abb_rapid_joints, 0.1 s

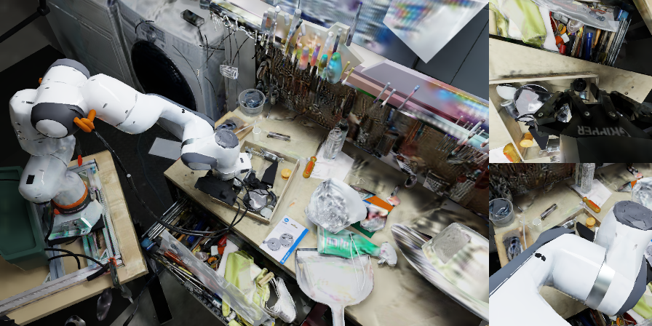R joints -28 13 6 -125 2 135 -64, 499 -192 42, -6 7 -100, -63 77 9, 45. Camera 305 -857 1227, 22 53 -82, 92 -39 0
MoveAbsJ [-27.9,13.2,6.2,-125.3,2.2,135.3,-63.9], vmax, fine, tool0;
g_MoveTo 45.1;

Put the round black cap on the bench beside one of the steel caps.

MoveAbsJ [-27.3,14.2,6.3,-126.7,1.4,139.2,-62.7], vmax, fine, tool0;
g_MoveTo 44.7;
